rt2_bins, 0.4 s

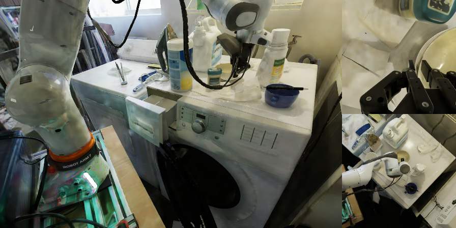R 710 20 44, 8 26 -96, 31 91 28, 17. Camera 89 -482 354, 38 73 -57, 86 -51 -8

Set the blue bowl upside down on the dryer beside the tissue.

0 128 128 130 128 129 128 254
